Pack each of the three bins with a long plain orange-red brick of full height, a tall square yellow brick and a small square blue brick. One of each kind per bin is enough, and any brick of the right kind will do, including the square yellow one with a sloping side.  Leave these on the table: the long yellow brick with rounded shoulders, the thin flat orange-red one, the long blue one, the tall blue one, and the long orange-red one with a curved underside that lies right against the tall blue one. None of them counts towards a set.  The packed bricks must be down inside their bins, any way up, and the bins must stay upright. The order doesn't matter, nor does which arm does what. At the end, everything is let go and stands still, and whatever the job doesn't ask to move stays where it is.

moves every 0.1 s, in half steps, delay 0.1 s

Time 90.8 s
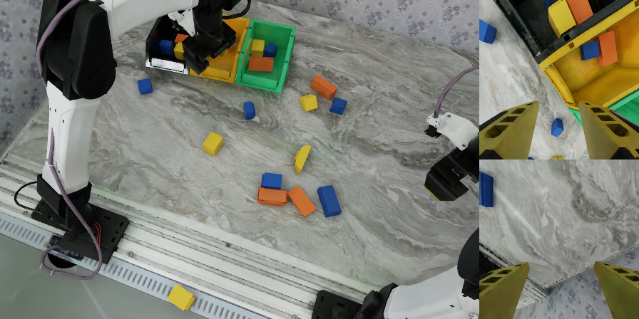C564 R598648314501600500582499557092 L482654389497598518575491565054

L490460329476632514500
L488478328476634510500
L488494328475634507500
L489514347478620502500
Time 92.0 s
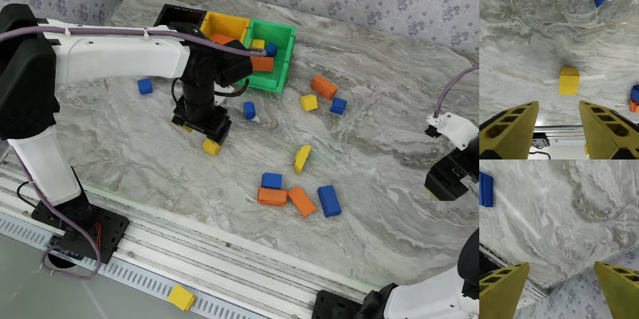C564 R598648314501600500582499557092 L477661345494600496589504455054

L505474491502504492500
L502484492
L498496495
L497502496
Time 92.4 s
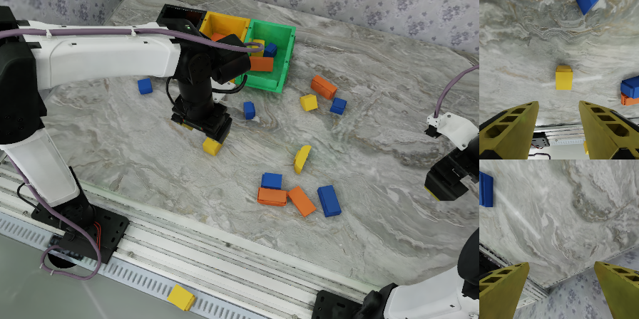C564 R598648314501600500582499557092 L478658344499600498589500454054

L497502498
L497502498
L497500498
L497500498
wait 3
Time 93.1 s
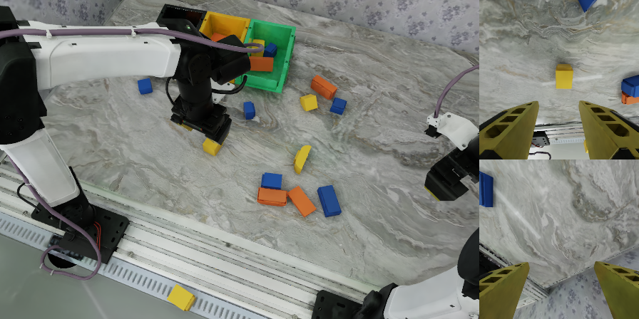C564 R598648314501600500582499557092 L477658344498600498589500454054

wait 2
L514512508502500497500
L526524515505502496500
L530542517505504496500
L532556520505504496500
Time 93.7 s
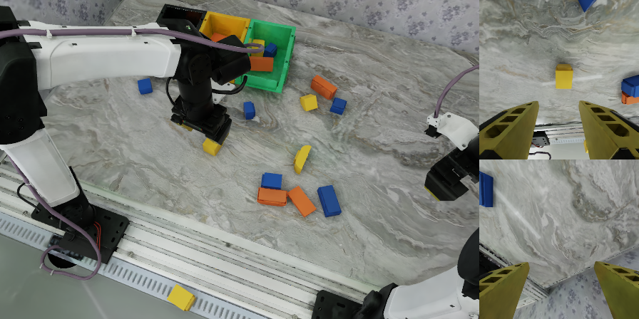C564 R598648314501600500582499557092 L478658344499600498588500453054

L529560518
L522556514
L518546513
L513540510
